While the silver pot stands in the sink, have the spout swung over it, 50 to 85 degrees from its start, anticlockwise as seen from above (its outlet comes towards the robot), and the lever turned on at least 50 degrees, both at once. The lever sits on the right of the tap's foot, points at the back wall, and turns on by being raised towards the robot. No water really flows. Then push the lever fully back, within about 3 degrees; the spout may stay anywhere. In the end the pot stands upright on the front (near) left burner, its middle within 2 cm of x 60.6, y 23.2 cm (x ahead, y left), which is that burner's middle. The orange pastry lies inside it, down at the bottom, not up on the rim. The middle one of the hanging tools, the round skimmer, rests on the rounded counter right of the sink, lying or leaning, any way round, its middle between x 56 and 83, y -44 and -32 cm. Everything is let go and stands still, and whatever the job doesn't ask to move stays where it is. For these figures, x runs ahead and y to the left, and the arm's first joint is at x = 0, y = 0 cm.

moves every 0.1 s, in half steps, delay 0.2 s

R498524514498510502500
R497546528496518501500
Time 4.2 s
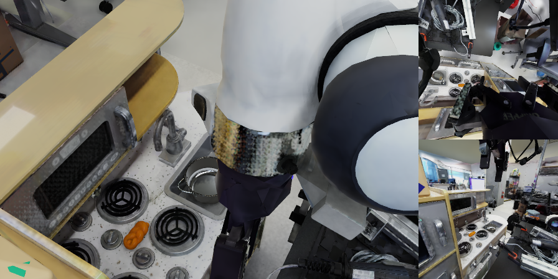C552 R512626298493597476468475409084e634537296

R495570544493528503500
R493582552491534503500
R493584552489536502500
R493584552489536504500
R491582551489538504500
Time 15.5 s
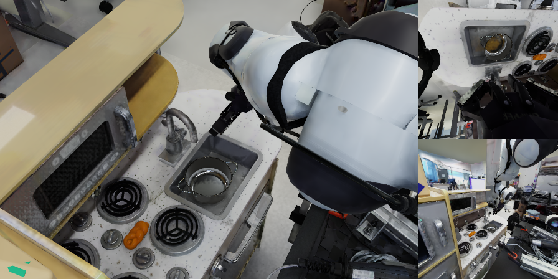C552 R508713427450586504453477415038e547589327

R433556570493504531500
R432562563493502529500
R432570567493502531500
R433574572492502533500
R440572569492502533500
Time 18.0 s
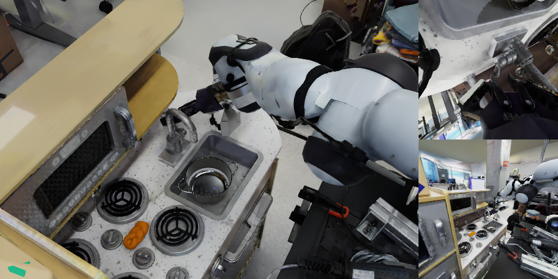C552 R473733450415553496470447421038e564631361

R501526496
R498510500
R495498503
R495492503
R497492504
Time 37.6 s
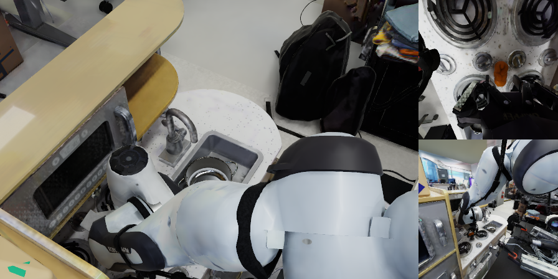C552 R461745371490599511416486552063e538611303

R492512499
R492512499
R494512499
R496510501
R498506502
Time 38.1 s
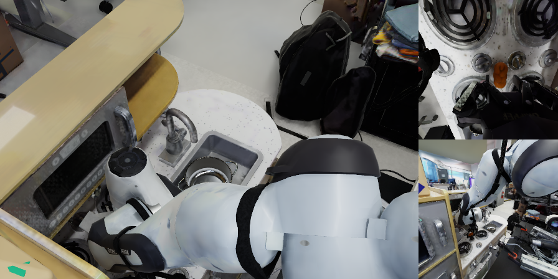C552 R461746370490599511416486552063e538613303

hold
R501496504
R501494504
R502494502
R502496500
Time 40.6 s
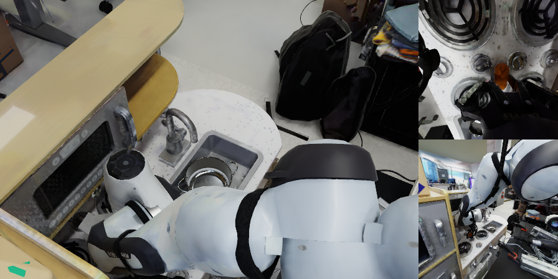C552 R460747371491599511416486553039e538614303

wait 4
R508478499
R519456497
R543432507502492500490
R565414513506482499490
R591408528511470498490
R607408537514462498490
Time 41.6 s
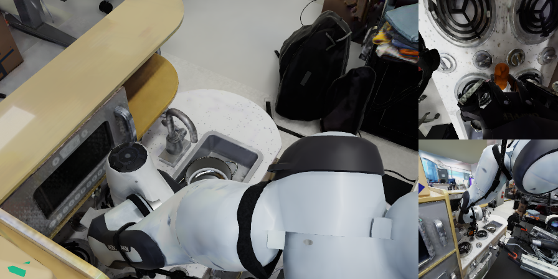C552 R463742372491599511416487552039e539609302

R608426545514462498490
R603446548513464498490
R591460548510468500490
R575482558510472502490
R562498565508476503490
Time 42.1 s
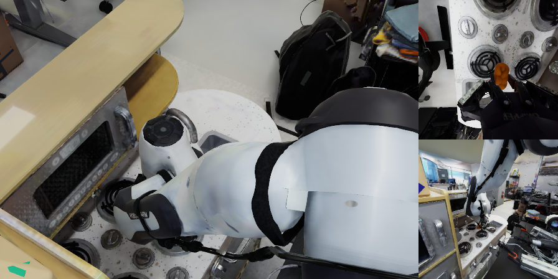C552 R480729381492598517406487532039e542592302

R555510572507478505490e511482577
R548518577507480505490e510494585
R545522581507482505490
R541522582507482505490
R522514559507488505490
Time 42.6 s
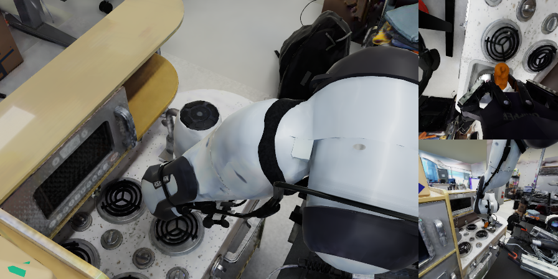C552 R494730393491598519402488518039e544588311

R517514556507488507490
R511514553507488507490
R511516555507488507490
R513516557507490505490
R509514554507492505490
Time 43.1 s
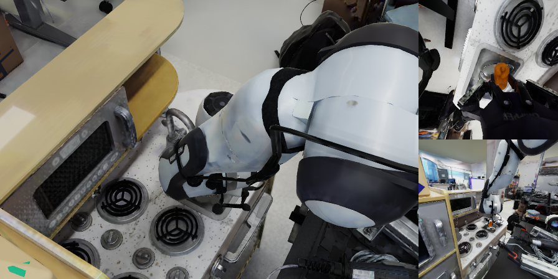C552 R503733403490597520401488509039e546588322

R499512540507496505490
R496514534507496505490
R495514532507496505490
R497516532507496505490
R500516535508496503490
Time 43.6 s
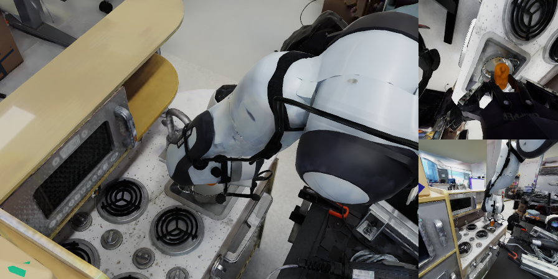C552 R506734409489597520401487505039e548589329

R502516537508498503490
R502516537508498503490
R498518534508498503490
R495518530508498503490
R493516527508498503490
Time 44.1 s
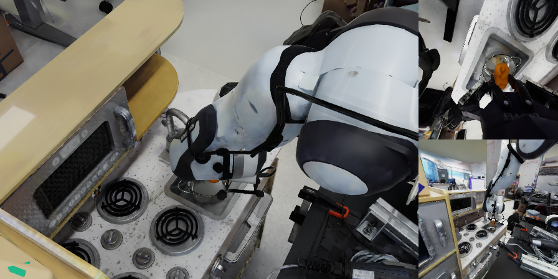C552 R508735411488597520401487503039e549589331

R492516525508500503490
R490516523508500503490
R490516523508500503490
R492516523508500503490
R495516519506500503490
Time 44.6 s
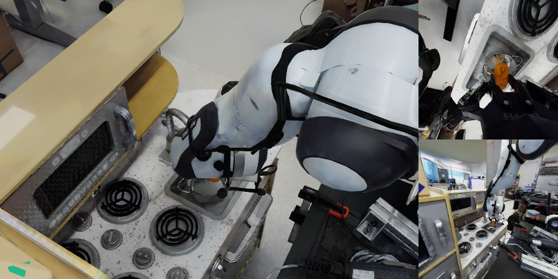C552 R508735412488597521401487502039e549589332

R496512513
R496506510
R497500504
R496496499
R499494496
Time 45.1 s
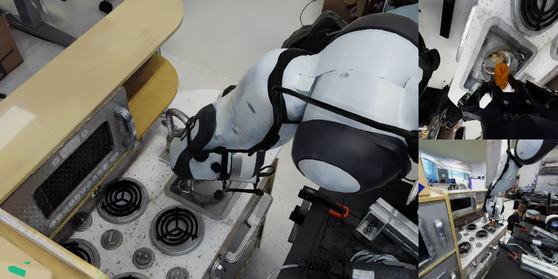C552 R508737415487596523401486502039e548592334

R501496496
R503496496
R503496496
R503496496
R503496496
R503496496
R503496496
R503496496
R503496496
R503496496
R503496496
R503496496
R503498496
hold
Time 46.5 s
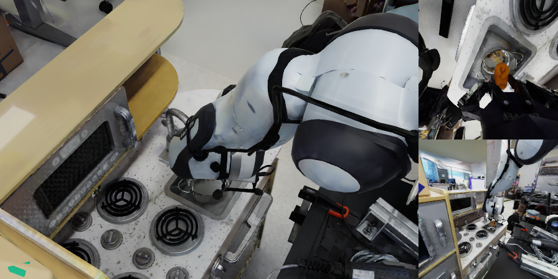C552 R507737415486596523401485502039e548592334

hold
hold
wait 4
R489522502507502493490
R481542503513502486490
R475572506519504481490
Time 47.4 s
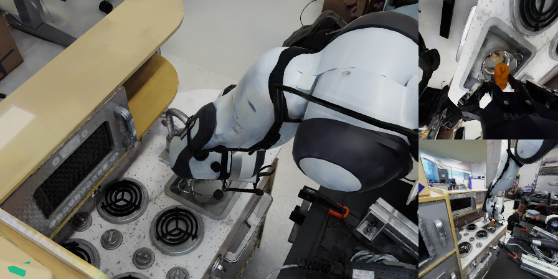C552 R507737415486596523401486502039e548593333

R468598511522502477490
R473590516519502481490
R482588523515500486490
R489582531510500491490
R490570533507500497490
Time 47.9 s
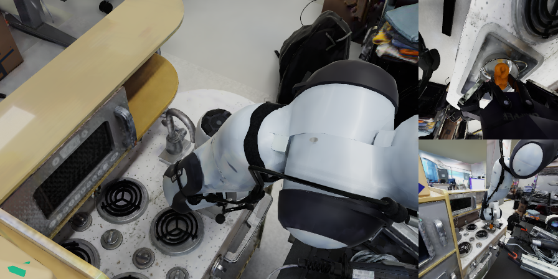C552 R504746411495595530400494502039e542604323

R490562533
R489544529
R488532524
R488522522502502500514
R488516520502502500513
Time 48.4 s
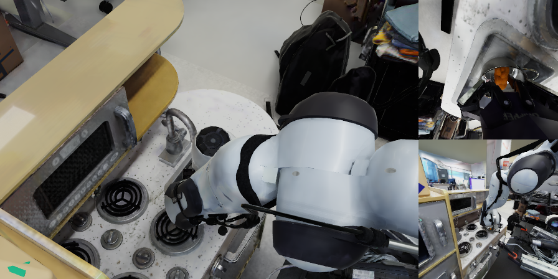C552 R505755413497595533400497502039e540615322

R491514519502502500513
R493514517502500498506
R497514516
R498512510
R499508506
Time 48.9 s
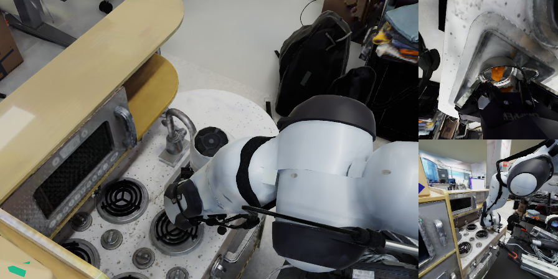C552 R503756414497594533400496502052e541617323

hold
hold
R498496498
R501496496
R505470495
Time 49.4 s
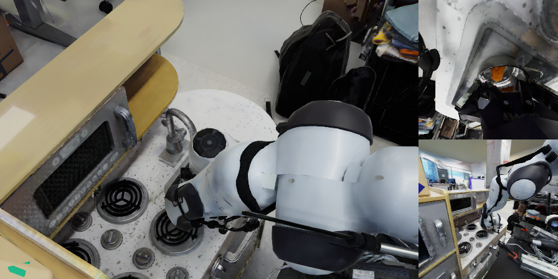C552 R503758416498594534400497502052e541619323

R507444493
R510410488498504502500
R516384476496508501500
R523402463491522505500
R526430454486534508500
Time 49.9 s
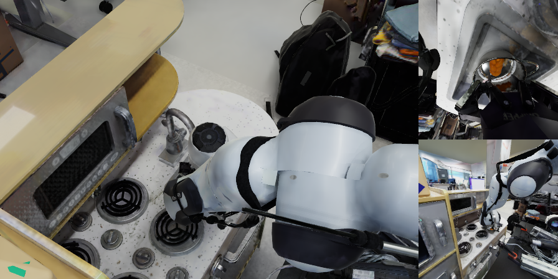C552 R502753418497594535400496503052e541616323

R529462450486544510494
R530482452486548510494
R530490456488550510493
R525492460488550512500
R521490461488550512495
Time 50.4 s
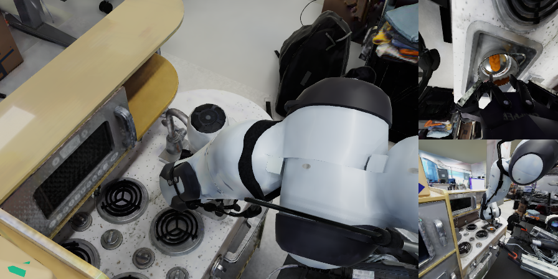C552 R504744414500596529403492525045e541606319

R519488463487550514500
R517486462487550514495
R517486462485550514500
R515486462485552514495
R515486462485552514500
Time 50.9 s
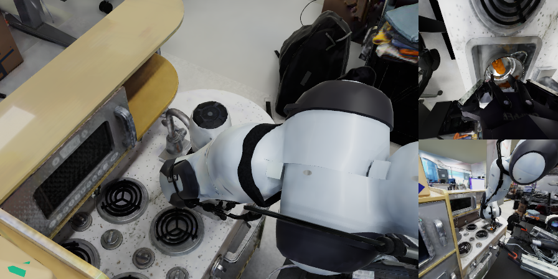C552 R507744410501597523416489553038e540605317

R515486460487552514495
R515486460487550514500
R512486464490536510500e506464499
R512486466490536510500e508462501
R510486463490538512500
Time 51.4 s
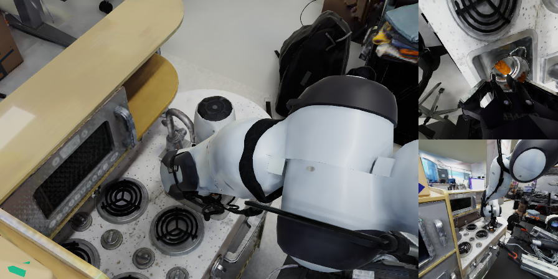C552 R509745406501599516437488576031e541604317

R508488463490532512500
R506488465490530512500
R506490465490528512500
R503490468490522510500
R503490472492514509500
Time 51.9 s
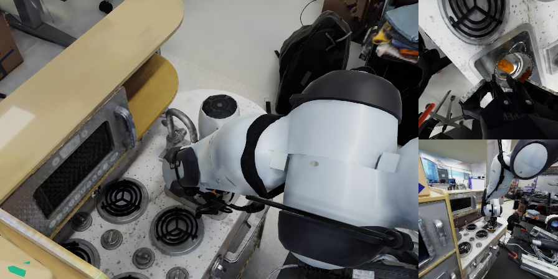C552 R510744404500599513453488587031e541602317

R500490474492510509500
R500490476492506509500
R500492476495506507500
R498492477495504507500
R499490482495502505500
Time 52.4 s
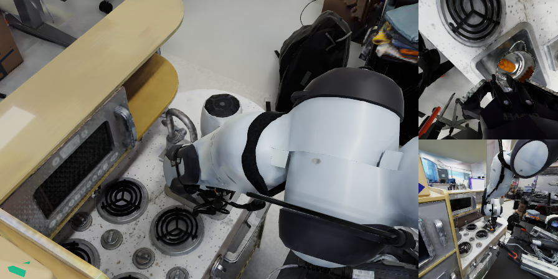C552 R511744403499599512458489590031e541601317

R500492488
R501494496
hold
R501502504
R501504504
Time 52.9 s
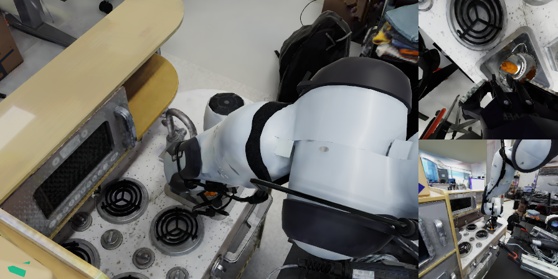C552 R511742400497600509461491591031e542597318

R501504504
R499504504
R499504504
R499504504
R499504504
R499504504
R499504504
R500504502
R500504502
R500504502
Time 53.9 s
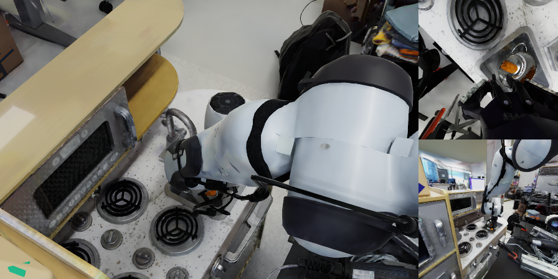C552 R511742400496600509460491591031e542597318

hold
hold
R496500501
hold
hold
hold
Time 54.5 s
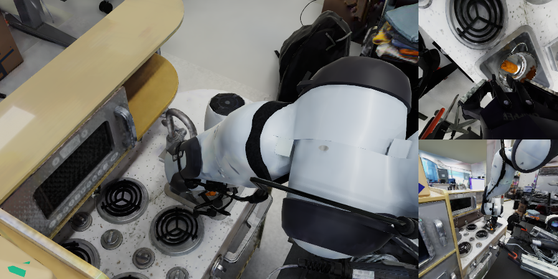C552 R511743400497600509460490591031e542598318

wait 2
R502520502
R499540504
R499560506
R497572508
R496572510
R494564513
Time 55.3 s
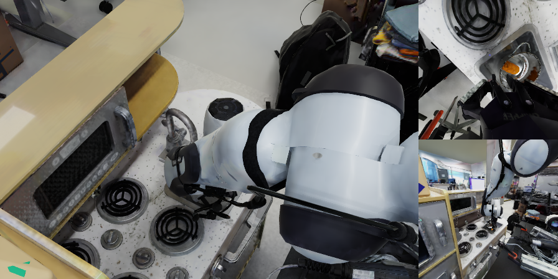C552 R511747400497600509459490591031e541601318

R492544513
R490524510
R488510508499502506469
R489502504499502506469
R491500503497502504472
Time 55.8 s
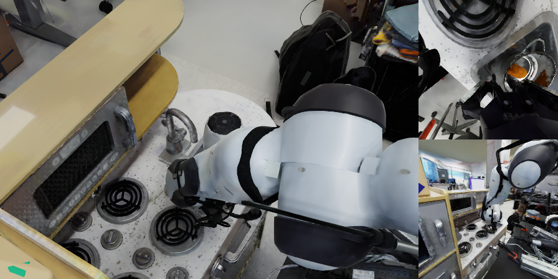C552 R512756401499599510459490591030e540610320

R494500501497502504481
R496500501497502504491
R498500500498502502495
R500500498498500502495
R501500494498500502495
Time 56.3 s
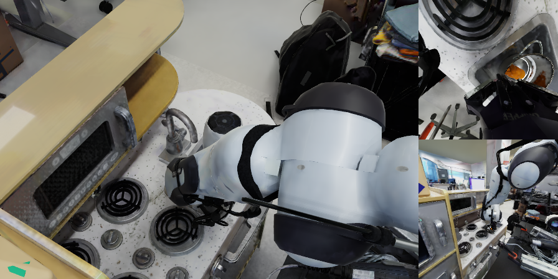C552 R510757402497599510460489591006e541610321

R501500494
R501500494
R501500494
R501500494
R503472492
